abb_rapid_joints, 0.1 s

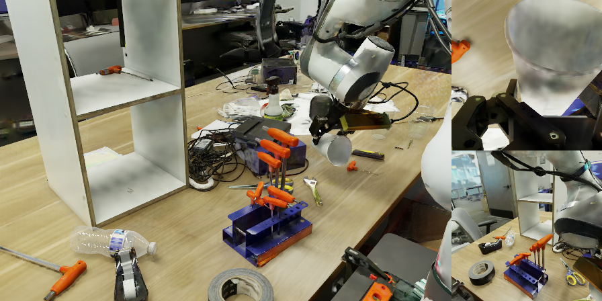R joints -27 27 -12 -122 59 165 -63, 483 -416 133, 38 -12 -92, 47 88 8, 67. Camera -33 558 634, 62 -65 -45, -72 -69 0
MoveAbsJ [-26.7,26.8,-11.8,-122.1,58.7,165.0,-62.6], vmax, fine, tool0;
g_MoveTo 67.3;

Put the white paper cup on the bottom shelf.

MoveAbsJ [-15.0,22.6,-19.2,-122.1,47.3,158.3,-33.2], vmax, fine, tool0;
g_MoveTo 66.7;
